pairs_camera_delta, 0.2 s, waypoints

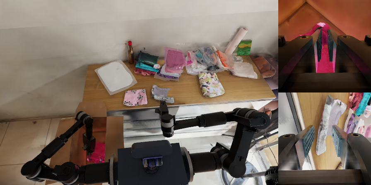R 162 83 1097, 4 -35 93, 1 -93 -36, 31. L -385 477 1167, -17 83 53, -78 -44 45, 9. Camera 1345, -2 -54 -84

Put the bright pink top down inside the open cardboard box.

R: grip=+2 | L: position x=-1 y=+2 z=+1 rotation rx=-0.2 ry=-0.1 rz=+0.0 grip=-9
